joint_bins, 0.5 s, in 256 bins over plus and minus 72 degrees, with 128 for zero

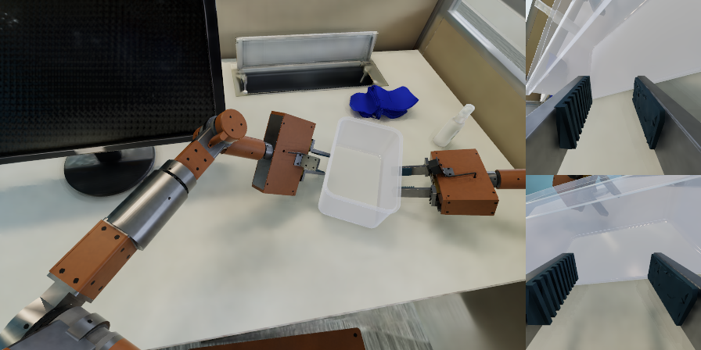R joints 118 -75 -73 -50 72 90 -87, 520 -270 49, 30 88 -37, 90 -39 -20, 60. L joints -122 -105 123 -54 -55 51 116, 581 -102 56, 16 -83 -53, -67 30 -68, 34. Camera 215 101 565, 56 -11 -82, -12 -99 5

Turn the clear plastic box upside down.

129 128 128 129 128 127 128 173 127 127 127 130 128 128 128 94
